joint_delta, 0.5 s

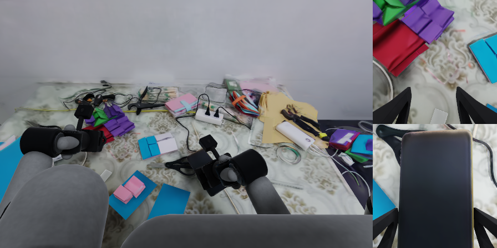R joints 23 17 -34 -144 -19 86 -12, 384 -22 83, 42 26 -87, 51 -86 -2, 83. L joints 22 41 31 -133 36 68 -12, 473 370 142, 65 -5 -76, -8 -100 0, 50. Torso joints 667. Base. Camera 63 60 644, 70 0 -72, 0 -100 1

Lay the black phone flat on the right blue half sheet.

R491542416500571486580472 L500500500500500500500502 B500500500
